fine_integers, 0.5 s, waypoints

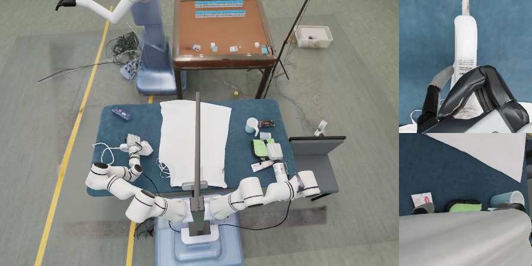R 325 -420 165, 42 48 -77, 89 -4 45, 104, tips -22 66 142, -29 157 145, -28 70 86, -43 79 73, -62 80 69. L 429 398 118, 3 12 -99, 100 -4 3, 36, tips 19 91 121, 43 121 144, 33 78 77, 44 84 63, 57 82 49. Camera -166 0 1375, 47 -3 -88, -7 -100 -1
32502,-42033,16465,-19963,-21590,-10508,10400,-2198,6586,14185,-2860,15744,14456,-2759,6996,8581,-4331,7915,7338,-6195,7978,6879,42880,39835,11842,-22167,-21242,-1684,3595,1935,9131,12072,4280,12061,14411,3285,7848,7712,4390,8448,6322,5667,8194,4904

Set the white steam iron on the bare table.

32502,-42034,16465,-19963,-21590,-10508,10400,-2198,6586,14185,-2860,15744,14456,-2759,6996,8581,-4331,7915,7338,-6195,7978,6879,41478,54607,10274,-22402,-20874,-1967,0,1937,9125,12079,4280,12059,14410,3285,7848,7711,4390,8447,6322,5666,8194,4902
